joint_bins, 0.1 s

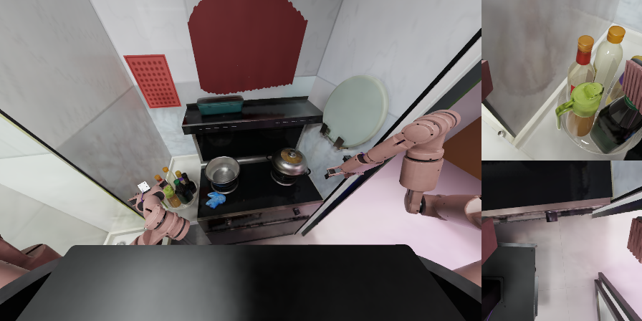R joints -72 54 120 -129 56 136 23, 436 -437 397, 30 0 -95, 4 -100 1, 81. L joints -75 -112 150 -120 90 114 -68, 394 421 374, 61 60 -52, 70 -71 -1, 81. Torso joints 352. Base. Camera 59 -1 903, 69 0 -72, 0 -100 0

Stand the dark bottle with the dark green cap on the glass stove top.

128 128 128 128 128 128 128 255 128 128 128 128 128 128 128 254 128 132 128 126
